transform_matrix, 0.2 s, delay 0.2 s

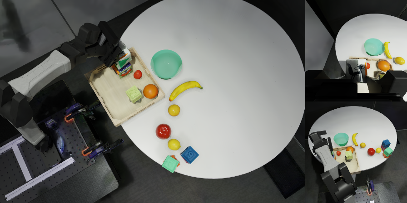R 453 182 197, 71 9 -70, 12 -99 -1, 64. Camera 394 -290 1123, 11 21 -97, 87 -49 -1
matrix: 0.695 0.115 0.710 0.453 0.076 -0.993 0.087 0.182 0.715 -0.006 -0.699 0.197; gripper: 0.064

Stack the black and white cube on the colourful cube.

matrix: 0.719 0.115 0.685 0.449 0.087 -0.993 0.076 0.180 0.689 0.005 -0.725 0.178; gripper: 0.054
